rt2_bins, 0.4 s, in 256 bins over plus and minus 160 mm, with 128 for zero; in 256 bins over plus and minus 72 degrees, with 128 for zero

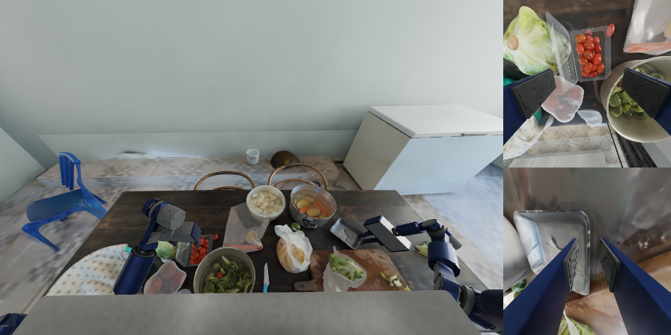R 513 -585 30, 28 27 -92, -67 -63 -39, 25. L 426 259 185, 14 -1 -99, -7 -100 0, 86. Base. Camera 115 -2 858, 76 -1 -65, -1 -100 0

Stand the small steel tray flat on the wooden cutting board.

0 131 131 121 128 128 129 255 128 128 128 128 128 128 0 128 128 128
